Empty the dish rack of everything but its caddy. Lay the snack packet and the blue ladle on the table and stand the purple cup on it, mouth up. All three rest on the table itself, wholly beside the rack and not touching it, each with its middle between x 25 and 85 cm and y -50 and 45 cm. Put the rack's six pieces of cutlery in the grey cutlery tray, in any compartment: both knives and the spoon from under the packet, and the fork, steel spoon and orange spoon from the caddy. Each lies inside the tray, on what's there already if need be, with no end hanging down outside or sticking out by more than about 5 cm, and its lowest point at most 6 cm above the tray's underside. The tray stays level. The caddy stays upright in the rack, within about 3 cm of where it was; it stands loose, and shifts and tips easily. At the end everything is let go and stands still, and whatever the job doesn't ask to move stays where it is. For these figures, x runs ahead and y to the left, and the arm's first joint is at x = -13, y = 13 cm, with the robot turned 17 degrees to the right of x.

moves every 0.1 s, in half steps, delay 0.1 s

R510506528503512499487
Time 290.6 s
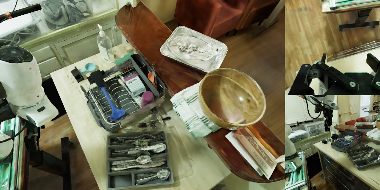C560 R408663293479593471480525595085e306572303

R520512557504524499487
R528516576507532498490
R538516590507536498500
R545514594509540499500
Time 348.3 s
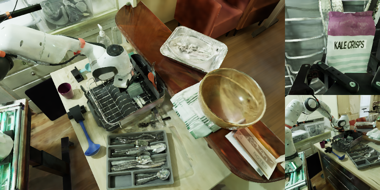C560 R487728389518598509586480547085e377611345

R507500504500500500460
R504498501500500500460
R500500500498500499460
R498500499498500499460
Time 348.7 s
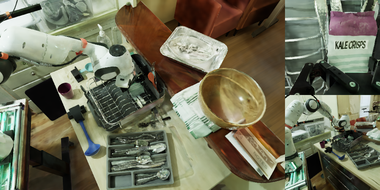C560 R489728390517598510586480546078e378613345

R496500499498500499460
hold
hold
hold
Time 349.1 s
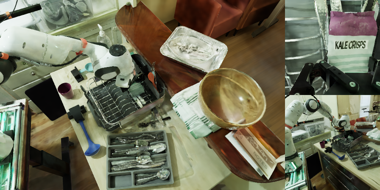C560 R489728390517598510586480547078e378613345

hold
hold
hold
hold
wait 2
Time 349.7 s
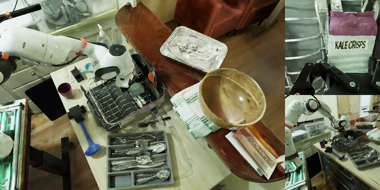C560 R489728390517598509586480547078e378613345

hold
hold
hold
hold
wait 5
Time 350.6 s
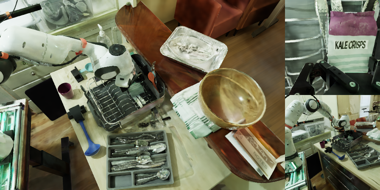C560 R488729390517598509586480547078e378613345

hold
hold
hold
hold
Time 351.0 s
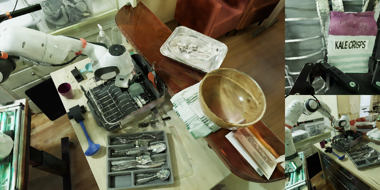C560 R488729389517598509586481547078e378612345

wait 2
R495452496
R486406491
R475364486
R460340481
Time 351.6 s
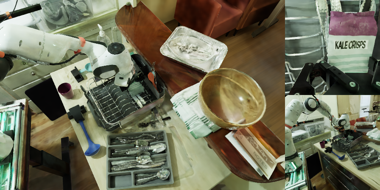C560 R489723389519598509586479547078e376609344

R428348483
R401364487500500506490
R383412498500500506490
R375450508498500506490
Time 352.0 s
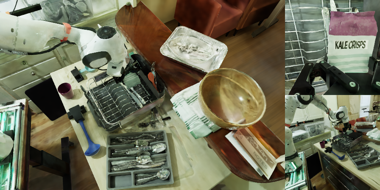C560 R482702388520598510586478547078e367596339

R378480513498500506490
R411492509
R421494510
R425492512500500500490
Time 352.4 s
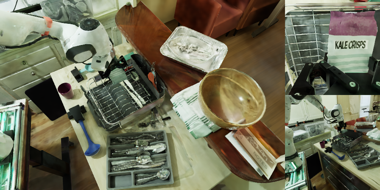C560 R465698390516598509586482547078e357587336

R417490515
R434486515
R431484518
R427484519501498496490
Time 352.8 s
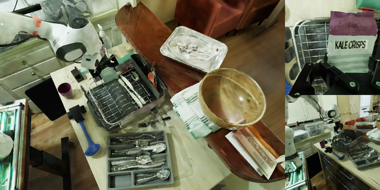C560 R453699393515599508586483548078e351583334

R418486520
R436486517
R431486520
R429484519
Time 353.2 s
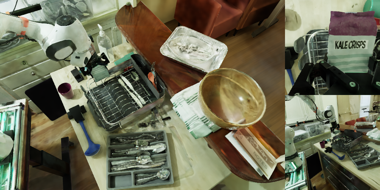C560 R442699395515599508586483549078e346580331

R419484522503500499490
R436484522
R434482523
R431484524
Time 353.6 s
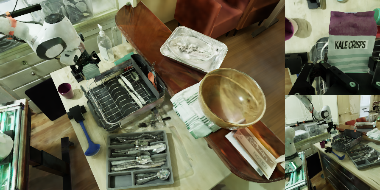C560 R430699398514599507586484549077e341577327

R422484527503498497490
R438484524
R435484525
R433482525
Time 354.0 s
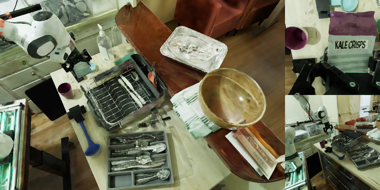C560 R418699401514599507585484550077e337575324

R424484528
R440484525
R437484526
R433486525503500499490
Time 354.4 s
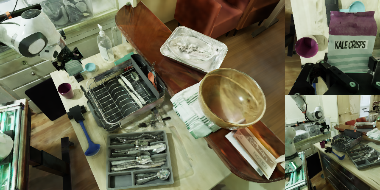C560 R407699403514599507585484550077e333574321

R424488528
R441488525
R440496525
R440506525
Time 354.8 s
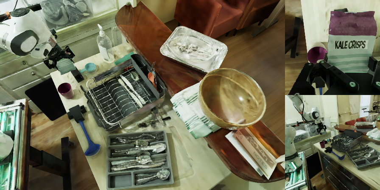C560 R395699406513599507585485551077e330573319

R431514526503500497490
R446510525
R455526523
R462540521
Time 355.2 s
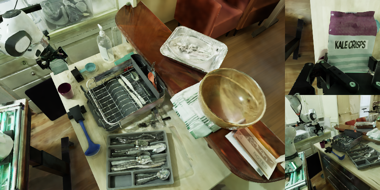C560 R385703408513599507585485551077e328572319

R462558521
R474548521
R483560522
R490570524
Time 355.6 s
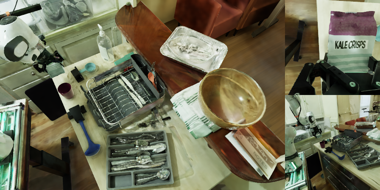C560 R378710408514599507584485551077e329573322

R493584523
R496570524
R498576525
R502576526
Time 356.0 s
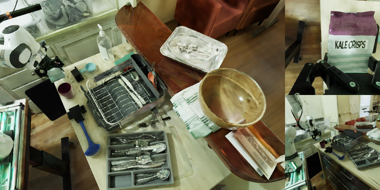C560 R375721407514599507584484551077e332575329

R504576527
R507574525
R512564527
R516552528
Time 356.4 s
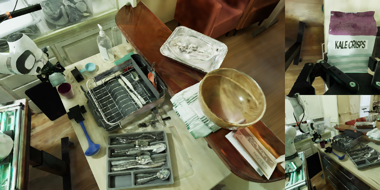C560 R372732407513599507584485551077e335579337

R521542532
R523534533
R523522533
R523520533
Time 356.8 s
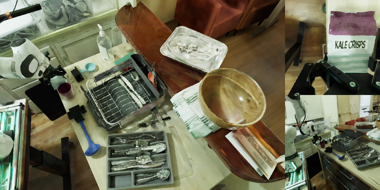C560 R372738407513599507585485551077e337582343

R523518533
R522520530
R522522530
R522522530
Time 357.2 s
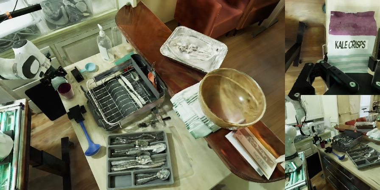C560 R372740407513599507585485551077e338584345

R522516530
R522512530
R522506530503500497514
R522504530503500497508
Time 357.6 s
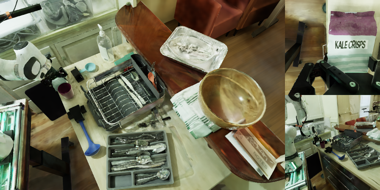C560 R372742407513599507585485551077e338585347

R522502530503500497508
R522502530
R517504524
R512506516
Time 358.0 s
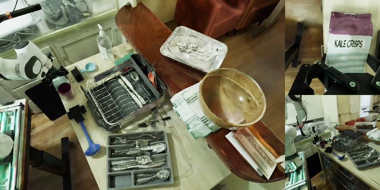C560 R374742409514599508584484551085e338585348

R506506508
R501502503
hold
R499496497
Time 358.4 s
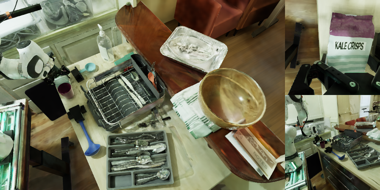C560 R375743411514599508584483551085e339587349

R499496497
R499496497
R499496497
R499496497
R499496497
R499496497
R499496497
R499496497
R499496497
R499496497
R497498497
R497498495
R497500495
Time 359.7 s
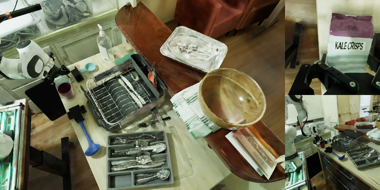C560 R375742411515599509584483551085e339586349

R497500495
hold
hold
hold
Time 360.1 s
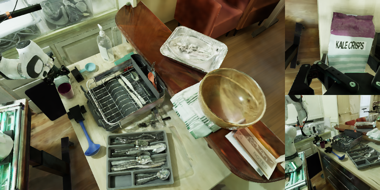C560 R375742411514599509584483551085e339586349

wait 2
R494454498
R487408494
R494368487
R502342482
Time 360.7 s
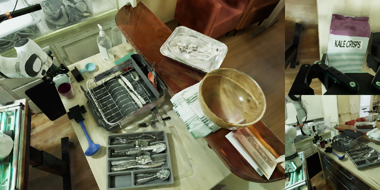C560 R374737411515598510585482550085e337583344

R525336474498498499500
R543340470501496498500
R565356466
R581372465501496498500
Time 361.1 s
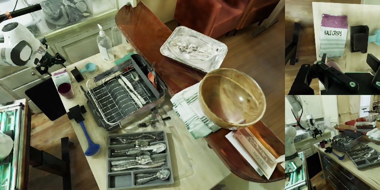C560 R379714411517598511584480550085e331575327

R586408469
R590436474498496499500
R592458481498496499500
R568478490
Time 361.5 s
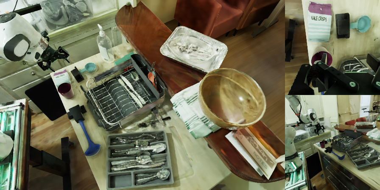C560 R392699406520597513584476549085e328572315

R572488492
R578496493497496503500
R593498492497496501500
R579502496
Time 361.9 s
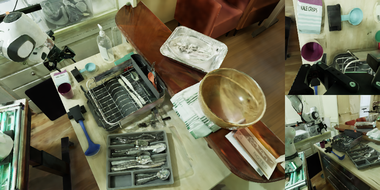C560 R402696403522597514583474550085e329572314

R583508497497496501460
R588510501497494501460
R601510499499494502460
R585510504500496500460
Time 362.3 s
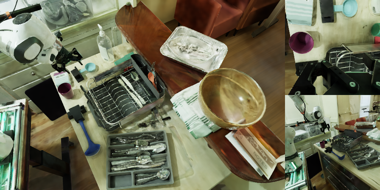C560 R413695400522597513583474550068e331572316

R591512504500496500470
R593514505501496498480
R606512505503496499489
R589512505
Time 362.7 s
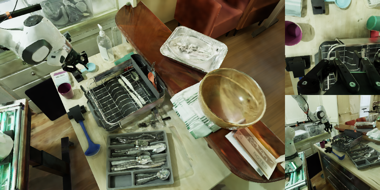C560 R424695397523596514582473550033e335574320

R593514505
R597514504501494498500
R608514503503494499500
R591514506
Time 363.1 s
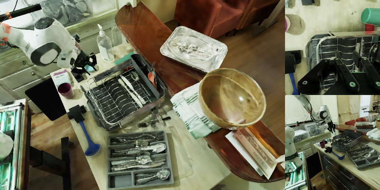C560 R435695395524596514582472550032e340575323

R593516505
R597516504501496498500
R608516503503496497500
R589516505
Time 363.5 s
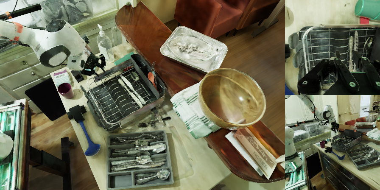C560 R447695393525596515581470550032e344578326

R593518505
R597518506503494499500
R608516505503494499500
R588518507502494501500
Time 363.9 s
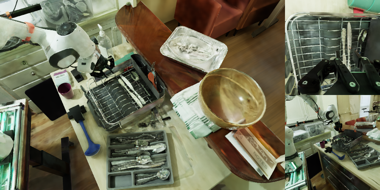C560 R458695390528595516581468550032e350581329

R590522508502494501500
R592526508503494503500
R601528507503494503500
R582526507503494503500
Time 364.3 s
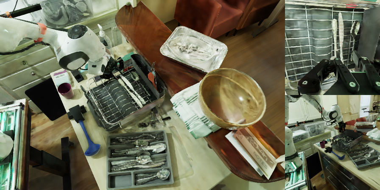C560 R470695388530594517580466550032e356584331

R575548514503494505500
R569568520503494505500
R572584523503494505500
R564602525503494505500
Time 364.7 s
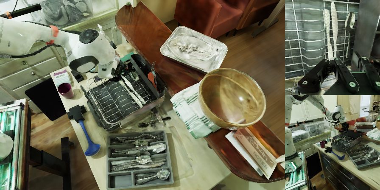C560 R480699387531594517579465550032e363590334

R556610528503496505500
R547608530503496503500
R540592532506496502500
R531578527506496500500
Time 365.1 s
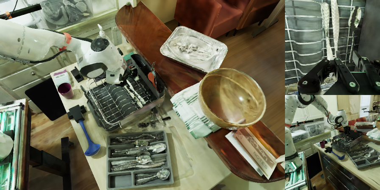C560 R485712388529594516580467551032e370598337

R526566523506496500500
R521558519506496502500
R518552516506496502500
R518546516506496502500
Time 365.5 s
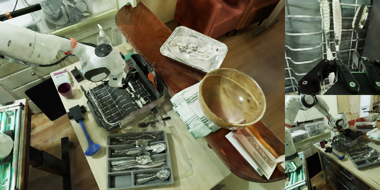C560 R487719389529594516580467551032e374602339

R516538516506496500500
R516536516506496500500
R514536515506496502500
R514538515506496502500
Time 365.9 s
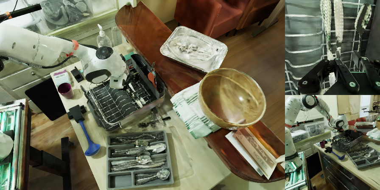C560 R487722389529594516579467551032e375604340

R514540515506496502500
R514538515506496502500
R514532515506496502500
R514528515506496500500
